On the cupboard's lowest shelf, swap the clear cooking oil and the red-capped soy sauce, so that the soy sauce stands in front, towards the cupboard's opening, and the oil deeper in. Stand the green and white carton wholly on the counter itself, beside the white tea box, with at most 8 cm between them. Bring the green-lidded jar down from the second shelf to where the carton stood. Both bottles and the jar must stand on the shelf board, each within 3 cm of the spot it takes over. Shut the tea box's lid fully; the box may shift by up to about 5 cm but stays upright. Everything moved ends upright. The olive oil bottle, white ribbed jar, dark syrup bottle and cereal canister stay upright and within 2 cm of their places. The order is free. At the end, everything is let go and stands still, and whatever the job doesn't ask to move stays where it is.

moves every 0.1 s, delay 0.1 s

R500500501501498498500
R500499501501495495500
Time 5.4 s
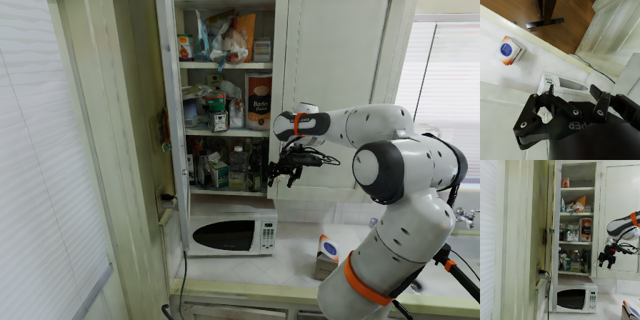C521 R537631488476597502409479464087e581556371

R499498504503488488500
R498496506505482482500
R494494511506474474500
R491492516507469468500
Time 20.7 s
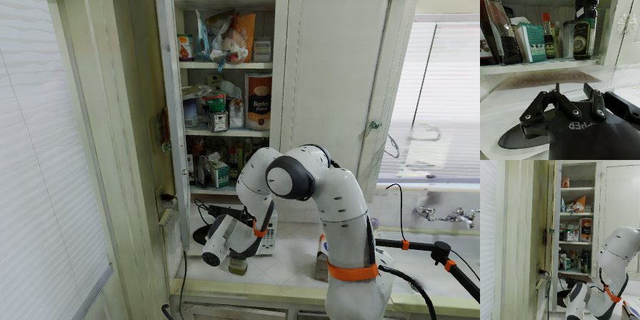C521 R493667515520505598598506480066e539571405

R484428526489473498506
R482431528489473496511
R479433531490473495506
R479437532490473493510
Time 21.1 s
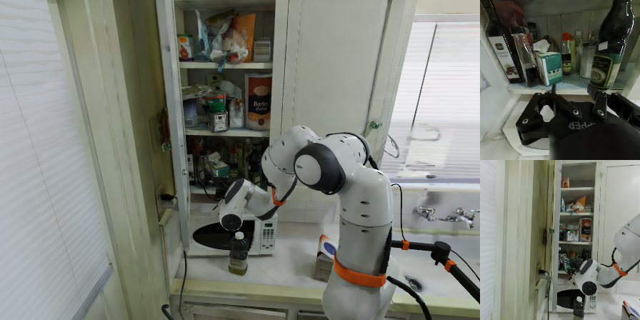C521 R487641526490516598599507509082e555561396

R478442533490473492505
R481457527489475490500
R483469522489476490500
R489494509488480489500
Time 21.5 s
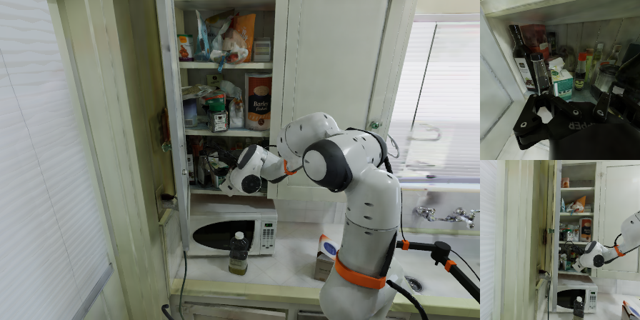C521 R483625533469525592595504531087e560560396

R494516501487484490500
R496524499490491493500
R496521501493495496500
R495515501496497498500
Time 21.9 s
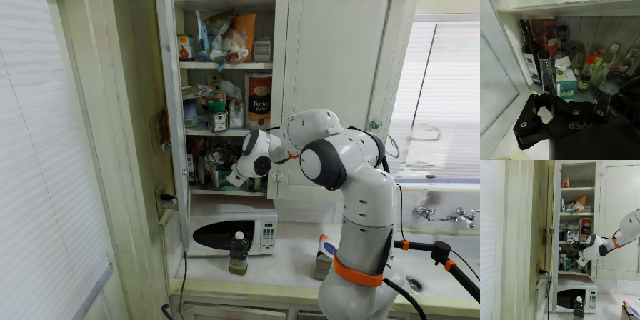C521 R482624534459536584590500544087e560561399

R496510501497497498500
R498507501497498498500
R499506501497498499500
R500505502
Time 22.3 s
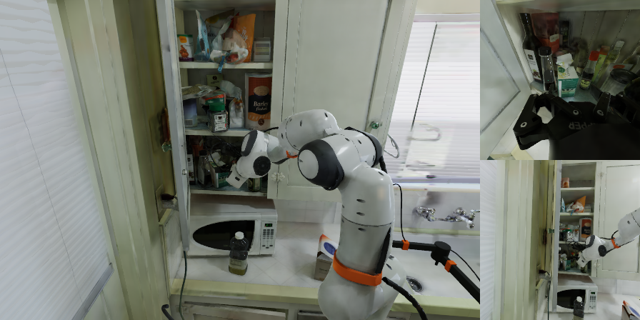C521 R481626533458538583589500545087e559562400

R500504502
R499503501
hold
hold
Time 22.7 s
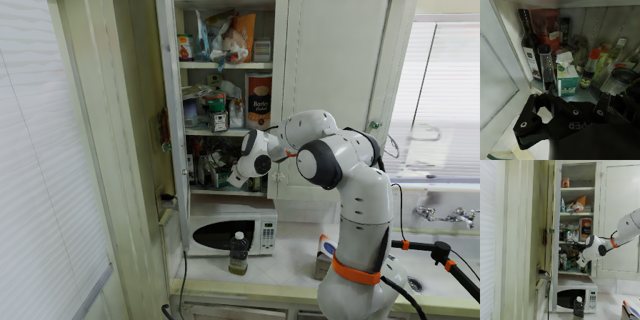C521 R481627534458540581589500546087e559562402

hold
hold
hold
hold
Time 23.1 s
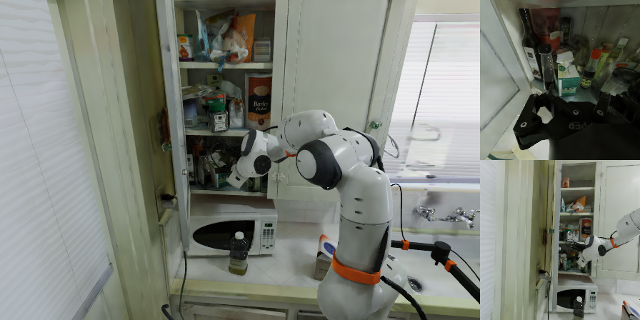C521 R481627534457540581589501546087e558563402

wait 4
R498502505
R495505511
R488511525
R481518538
R478522542
R477523542
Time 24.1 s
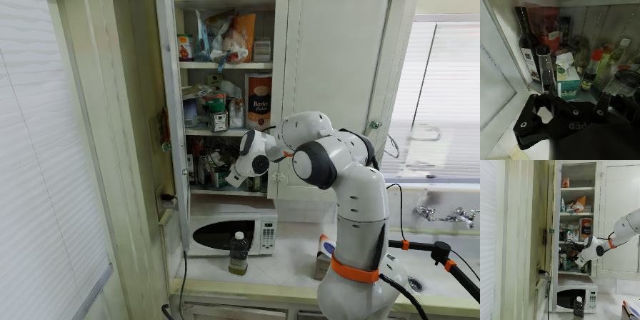C521 R479628539458539582589500546087e556565406

R480519534e488524536
R483514527e493520529
R490508516
R495503508
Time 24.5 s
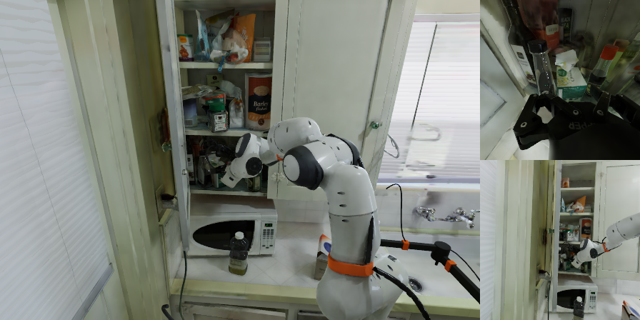C521 R474634548458539582589501545087e553571415

R497501503
R497500501
R497501501
R498502501
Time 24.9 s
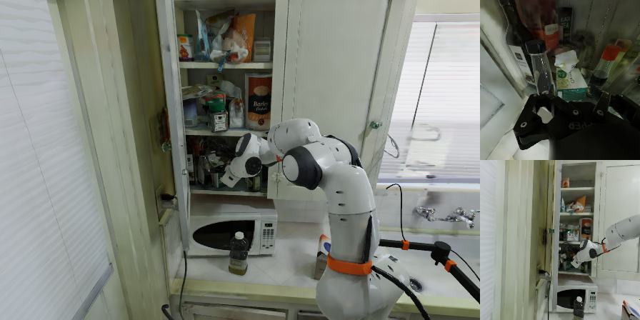C521 R473634549457539582589502546087e553572417

R498502501
R499503501
R499503501500500499460
R499502501500500499460
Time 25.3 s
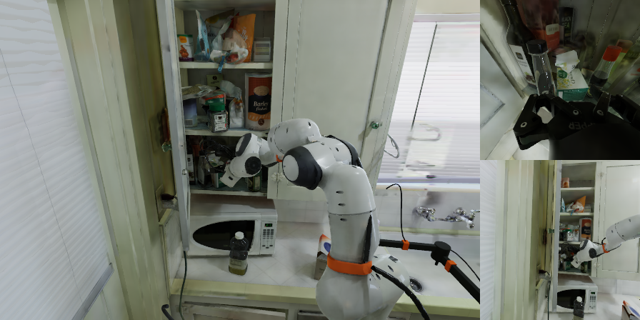C521 R473634549457539581589501546084e553572417

R499501501500500499460
R500500501500500500460
R501500501500500500460e504500501
R501500501500500500460
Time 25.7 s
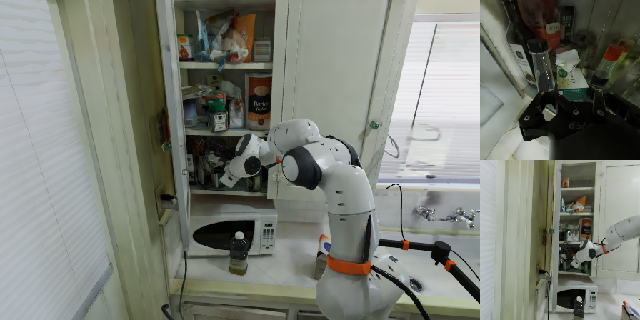C521 R473634549457540581589500546067e553572417

R501498501501500500460
R501497500
R500495500
R499492500
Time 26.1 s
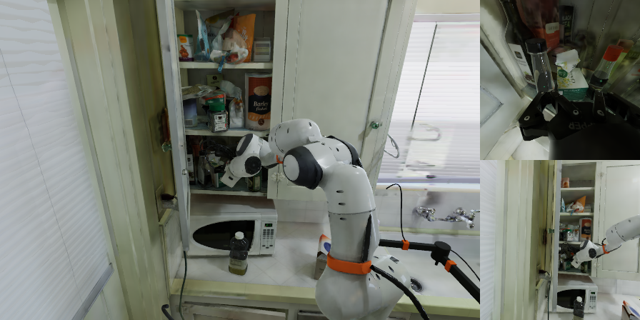C521 R473634550457540581589500546067e553572418

R499491499
R499491499
R500493498
R501494498
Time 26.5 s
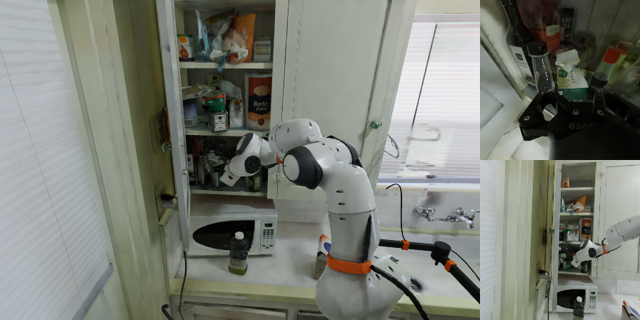C521 R473633550457539581589500546067e553572418

R501495498
R501496498
R501496498
R501496498
R501496498
R501496497
R501497497
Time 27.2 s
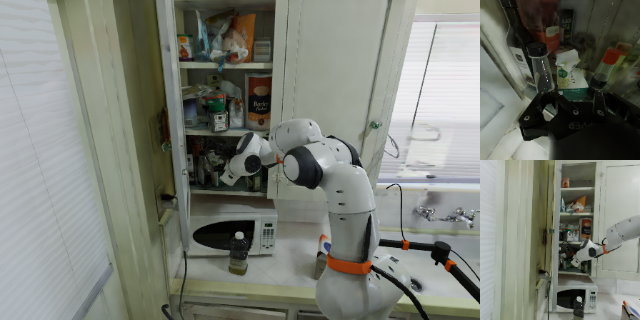C521 R473632550457539582589500546067e553572418

R501498498
R501500498
R501502498
R501502498
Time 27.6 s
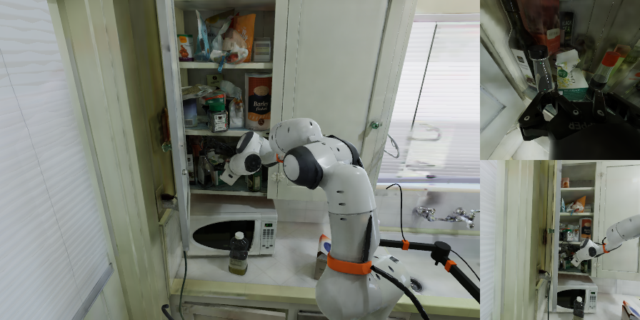C521 R473631550457539582589500546067e553572417

R501502498
R501502499
hold
hold
hold
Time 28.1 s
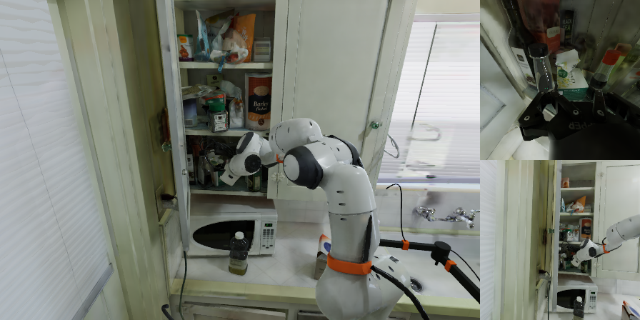C521 R473632549457539581589500547067e553572417

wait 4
R504498498500502500490
R507496495
R512494490500503500490
R515493485500503499490
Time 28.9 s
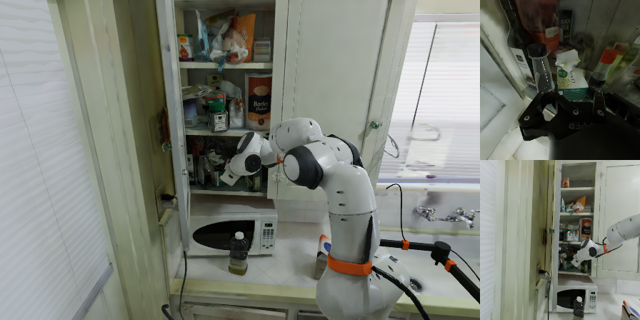C521 R474632549458540582589501545067e554571416

R521493476500504499490
R525493469500505499490
R530495458500507499490
R534497450500508498490
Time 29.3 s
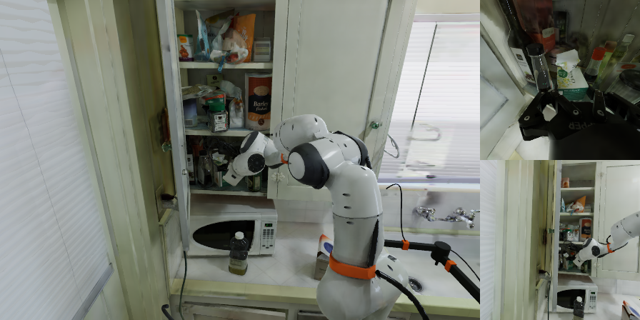C521 R479630543461541583591502542067e556566409

R536498445500508498490
R537499443501508498490
R540500440502510498490
R542501438502511498490
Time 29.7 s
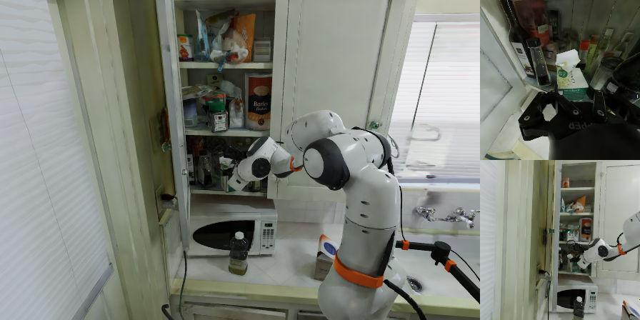C521 R490630527469542585594502533067e564559393

R540503444502511498490
R536502451503510498490
R534506459503509498490
R531509465503508498490
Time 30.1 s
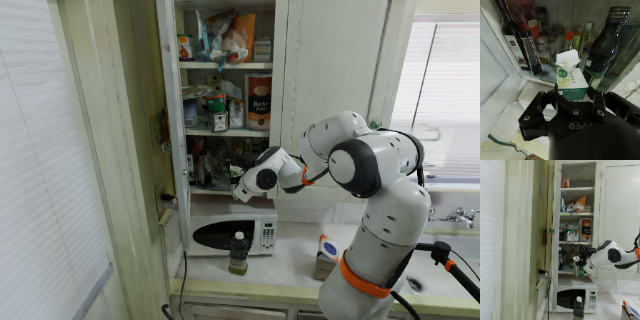C521 R500633514477543587597502524067e571556380

R534518469502509497490
R537524472502509498490
R543533474501511498490
R548538476501512499490
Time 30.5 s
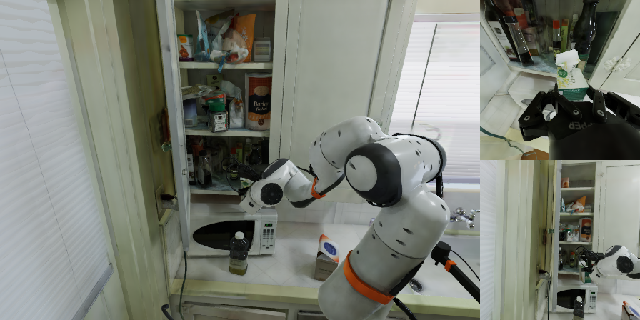C521 R511642504487544589599500515067e576556372

R551540480502512499490
R552540484503512499490
R547539491503511500490
R542538496503510500490
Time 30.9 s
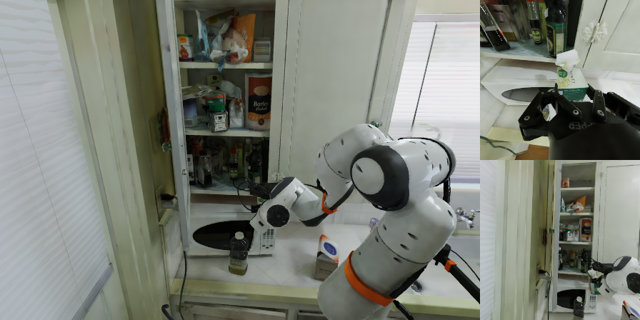C521 R528658496500546589600498501067e578556369

R537543502503509499490
R534551506502509499490
R533560510501509499490
R531566513501510499490
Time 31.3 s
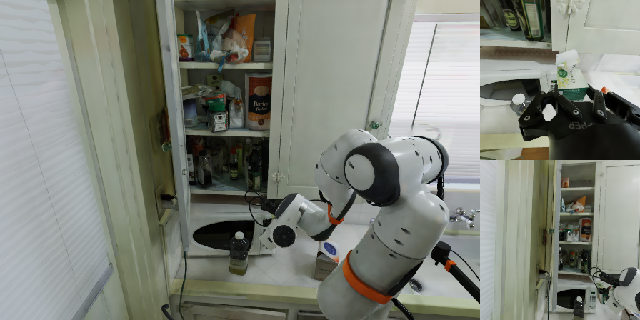C521 R542673492511545589599496489067e575556374

R530567517501510499490
R527568520502509500490
R524568522502508500490
R521568525502508501490
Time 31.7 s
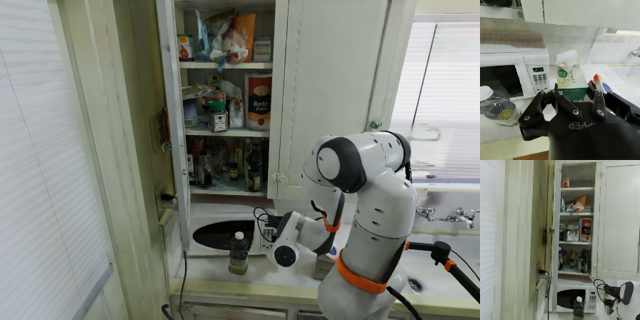C521 R556694491524544587597494476067e565559393

R521571527502508501490
R521575527503509502490
R519568527504508503490
R515561526504507504490
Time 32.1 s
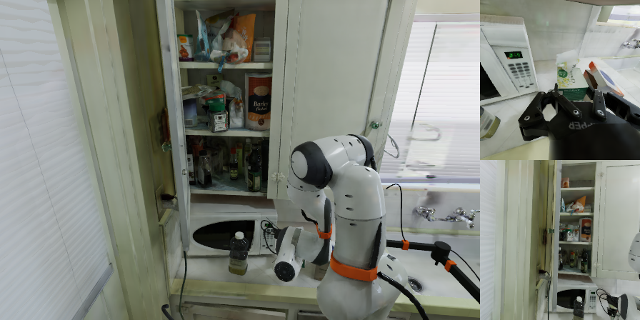C521 R565709492533542585594494466067e556567410

R508546524504506504490
R503533523504504504490e483533533
R498518520504502504490
R494508517503501504490
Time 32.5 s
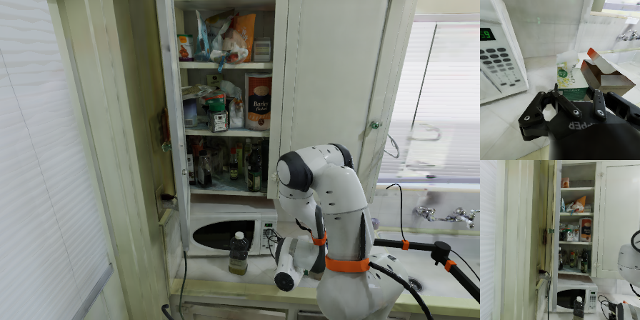C521 R571721495538540583591496460067e550577423

R491504515503500503490
R489504513502499503490
R489506512502499503490
R489507511502499502490
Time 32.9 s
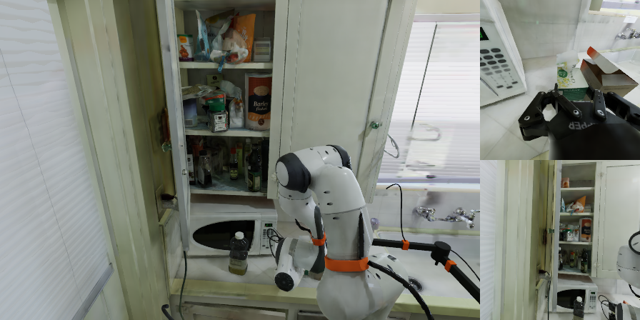C521 R571721496539540583591497459067e550578424

R489508511502499502490
R489510511
R489511512
R489511512
R489510512502499502490
R489509512502499503490
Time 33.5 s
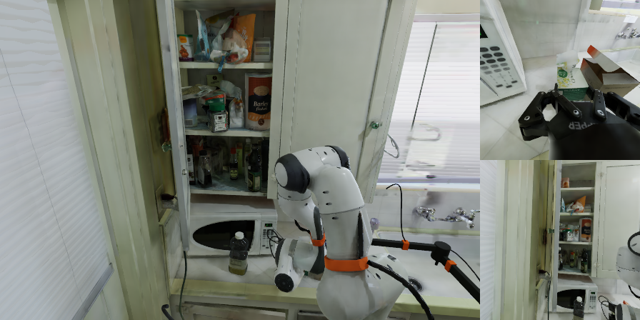C521 R571723496539540583591497459067e549579425

R489508511502499503490
R489507511502499502490
R489507511
R490506510
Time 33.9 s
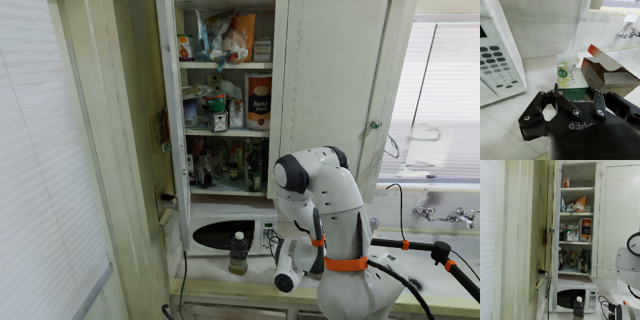C521 R571723497539539583591498459067e549580425

R492506507
R496504503
R498502501
hold
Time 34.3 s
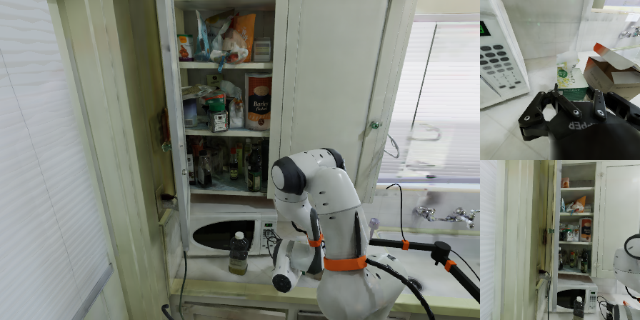C521 R569724500538538584591500459067e547582427

R499500498
R499500498
R499500498
hold
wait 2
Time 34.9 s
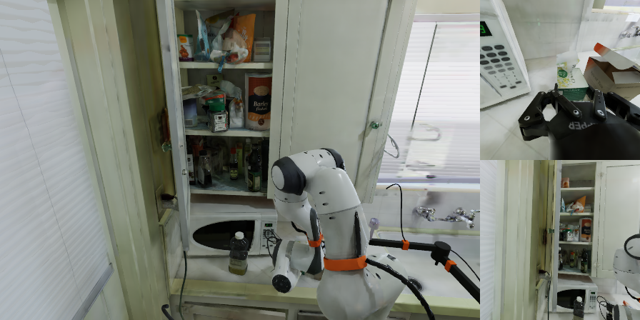C521 R568724500537538584591500460067e547582427

hold
hold
R501500499499500501520
R501499499499500501520
R501499499499500501520
